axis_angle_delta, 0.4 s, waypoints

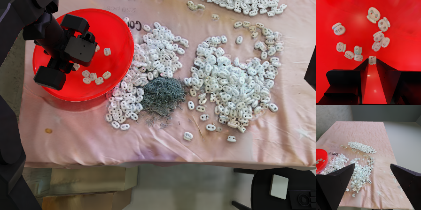R 352 -223 286, 78 1 -63, 2 -100 0, 86. L 449 286 28, 0 7 -100, -96 27 2, 15. Camera 185 18 555, 27 7 -96, 2 -100 -7

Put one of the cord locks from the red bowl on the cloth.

right position: 0.0 0.0 0.0
left position: -0.1 0.0 1.9; rotation: 0.24 0.67 0.70 0.1; gripper: 0.7
